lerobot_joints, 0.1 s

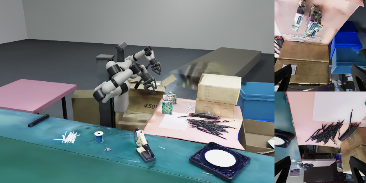R joints 52 81 116 -136 24 -66 -91, 324 -253 288, 57 2 -82, 2 100 4, 89. L joints 53 82 115 -137 24 -67 -92, 322 250 276, 54 0 -84, 0 100 -1, 89. Torso joints 560. Base. Camera 460 -1859 863, -15 93 -34, 99 16 0
{"right_j1.pos": 52.1, "right_j2.pos": 81.5, "right_j3.pos": 116.0, "right_j4.pos": -135.6, "right_j5.pos": 24.2, "right_j6.pos": -66.2, "right_j7.pos": -91.3, "right_grip.pos": 99, "left_j1.pos": 52.5, "left_j2.pos": 82.4, "left_j3.pos": 114.7, "left_j4.pos": -136.6, "left_j5.pos": 23.8, "left_j6.pos": -67.0, "left_j7.pos": -92.0, "left_grip.pos": 99, "t1.pos": 560.0, "forward.pos": 0.0, "left.pos": 0.0, "turn_left.pos": 0.0}

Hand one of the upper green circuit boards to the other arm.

{"right_j1.pos": 52.1, "right_j2.pos": 81.5, "right_j3.pos": 116.0, "right_j4.pos": -135.6, "right_j5.pos": 24.2, "right_j6.pos": -66.2, "right_j7.pos": -91.3, "right_grip.pos": 100, "left_j1.pos": 52.5, "left_j2.pos": 82.4, "left_j3.pos": 114.7, "left_j4.pos": -136.6, "left_j5.pos": 23.8, "left_j6.pos": -67.0, "left_j7.pos": -92.0, "left_grip.pos": 99, "t1.pos": 560.0, "forward.pos": 10.1, "left.pos": 0.4, "turn_left.pos": 0.3}
